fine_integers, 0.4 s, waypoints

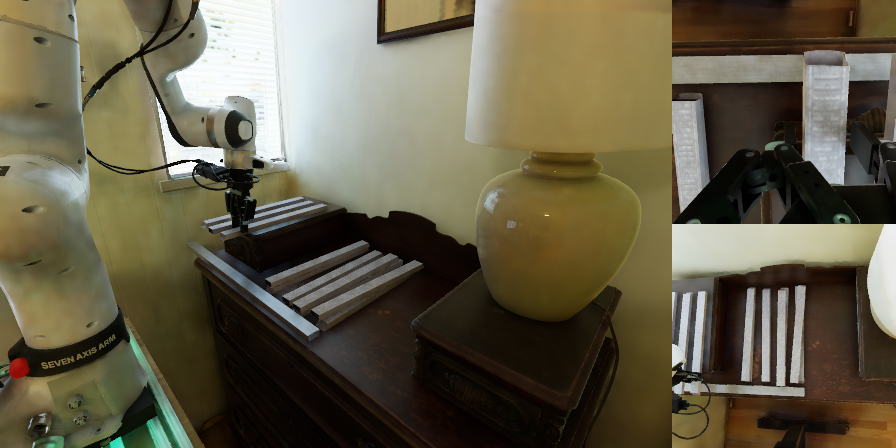R 404 270 130, -13 -1 -99, 0 100 -1, 47. Camera 5 -563 463, 64 69 -35, 73 -68 -1
40365,26952,13033,-1,-30130,98,4659

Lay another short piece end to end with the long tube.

40938,23868,15714,48,-30162,51,4649
